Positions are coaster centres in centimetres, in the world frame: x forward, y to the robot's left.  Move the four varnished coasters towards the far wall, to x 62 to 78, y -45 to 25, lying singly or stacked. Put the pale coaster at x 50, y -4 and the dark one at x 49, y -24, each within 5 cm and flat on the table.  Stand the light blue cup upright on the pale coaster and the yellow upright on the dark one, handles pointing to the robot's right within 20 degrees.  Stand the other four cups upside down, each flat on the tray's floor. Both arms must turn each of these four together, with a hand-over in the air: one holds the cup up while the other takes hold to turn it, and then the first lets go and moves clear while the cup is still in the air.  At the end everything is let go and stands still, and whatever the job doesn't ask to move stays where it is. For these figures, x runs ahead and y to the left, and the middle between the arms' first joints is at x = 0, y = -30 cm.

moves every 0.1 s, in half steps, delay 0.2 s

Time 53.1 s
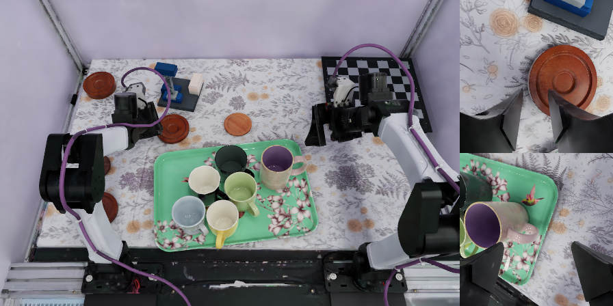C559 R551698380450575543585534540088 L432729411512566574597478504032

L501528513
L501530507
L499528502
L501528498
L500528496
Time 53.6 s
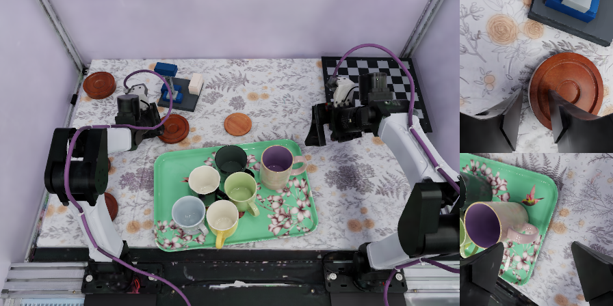C559 R551698380450575543585534540088 L433732414512563577597478503032

L501528494494500499500
L499528493494500499484
L501528494494500499484
L500528491492498499487
L499530487489498500500
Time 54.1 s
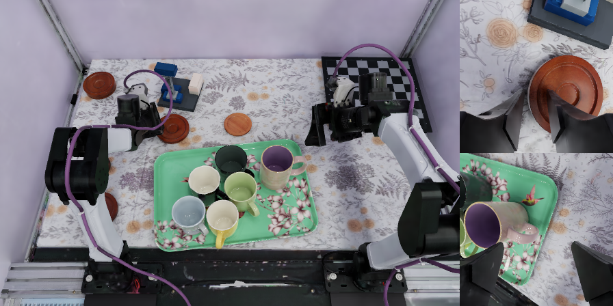C559 R551698380450575543585534540088 L433731415512562578597477502023

L499530482487500501500
L497530481487500501500
L498530479487500501500
L498528479487500501484
L498528479487500501484
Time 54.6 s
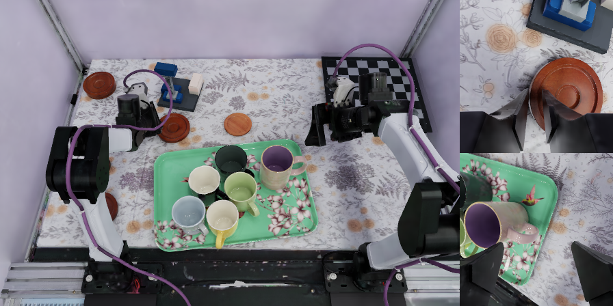C559 R551698380450575543585534540088 L433731416513560579597477502017

L498530479487500501489
L499530478487500501490
L499530478485500500490
L499522482485500500490
L500514485487500501490
L500494491487500501490
L501474498487500501490
L500452500487500501490
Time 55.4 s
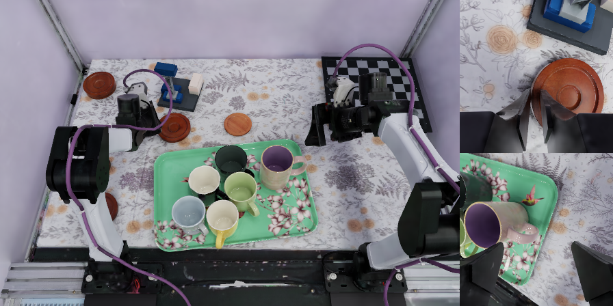C559 R551698380450575543585534540088 L433731417512560579597477502011

L501434503491500500490
L501428503
L500422504
L501424507508500501490
L500424515513500501490
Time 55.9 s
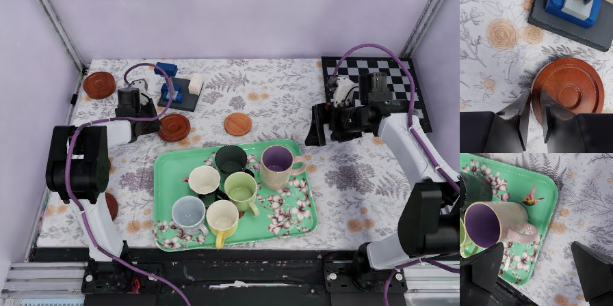C559 R551698380450575543585534540088 L433730416512568572597477505011

L502426521515502500490
L502426525518500499490
L502426525518500499490
L502426525518500499490
L501426527518502499490
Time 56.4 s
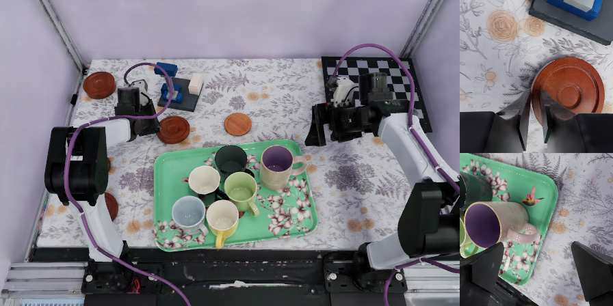C559 R551698380450575543585534540088 L433730414512571570597478506011

L501432531520502500490
L501450527518502499490
L502478516509502500490
L501498507
L502504505
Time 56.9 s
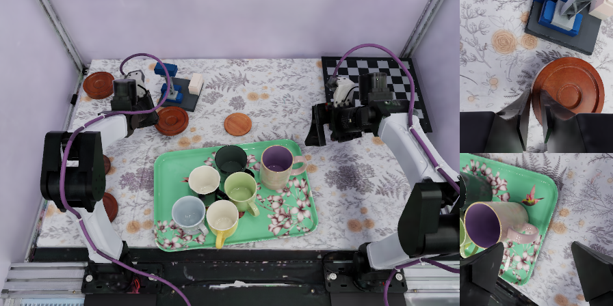C559 R551698380450575543585534540088 L433721416512566574597478505011

L502504505
L502504505
L502506505
L501506503
L502508501
L501510498
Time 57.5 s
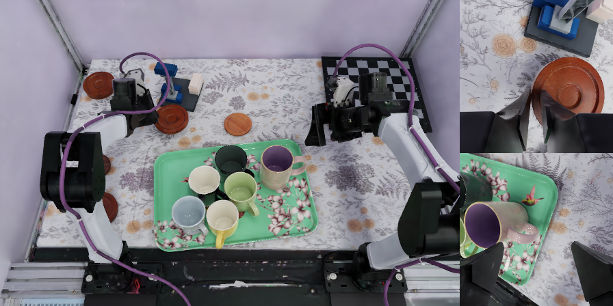C559 R551698380450575543585534540088 L433720417512565575597478504011

L501510498
L499510497
L499508497
L499504497
hold
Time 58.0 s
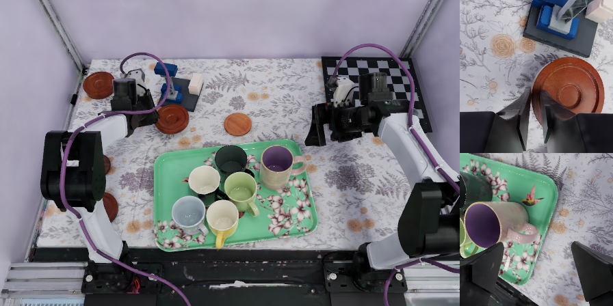C559 R551698380450575543585534540088 L433720417512565575597477503011

hold
L490494498500496500490
L480486495500494500490
L454470495500488500490
L432456496500484500490
L436456496500484500490
L426450498502482501490
L426448498502484501490
